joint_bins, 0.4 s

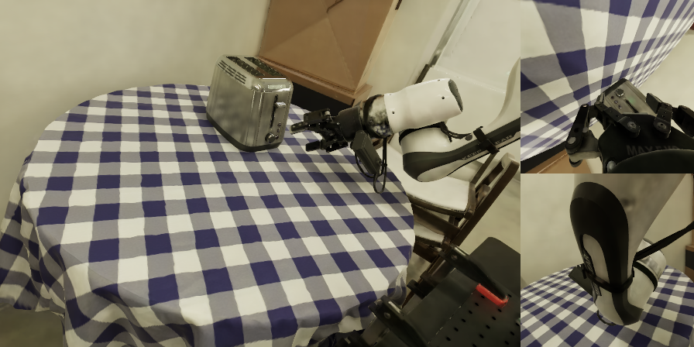R joints -71 72 38 -99 -127 200 94, 607 -137 82, 67 42 -62, 11 77 63, 88. Camera 177 417 426, 57 -60 -56, -60 -77 22

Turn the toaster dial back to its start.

128 128 128 129 128 128 128 254
